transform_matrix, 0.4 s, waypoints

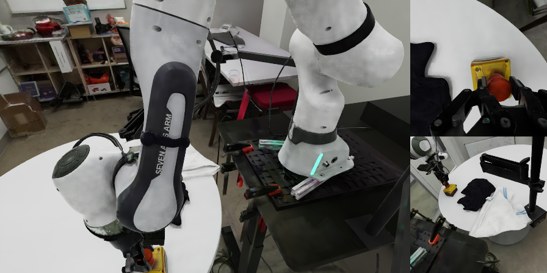R 497 153 88, -21 4 -98, 17 98 0, 38. Camera 421 446 659, -19 -78 -59, -97 23 0
matrix: -0.962 0.174 -0.210 0.497 0.169 0.985 0.039 0.153 0.213 0.002 -0.977 0.088; gripper: 0.038

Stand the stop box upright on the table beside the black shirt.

matrix: -0.966 0.182 -0.186 0.495 0.180 0.983 0.030 0.151 0.188 -0.004 -0.982 0.091; gripper: 0.053
